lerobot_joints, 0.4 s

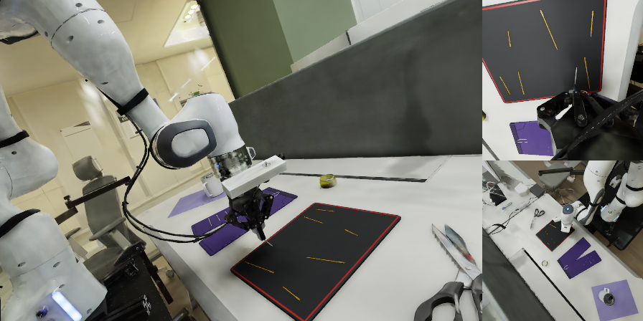R joints -46 22 18 -144 -21 163 -90, 411 -189 58, 0 0 -100, -99 16 0, 1. Camera 167 -677 353, 48 86 -20, 77 -52 -37
{"j1.pos": -46.4, "j2.pos": 22.1, "j3.pos": 18.0, "j4.pos": -144.3, "j5.pos": -21.4, "j6.pos": 163.4, "j7.pos": -90.1, "grip.pos": 1}

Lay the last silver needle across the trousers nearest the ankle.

{"j1.pos": -45.6, "j2.pos": 22.3, "j3.pos": 17.9, "j4.pos": -144.0, "j5.pos": -21.5, "j6.pos": 163.6, "j7.pos": -89.1, "grip.pos": 0}
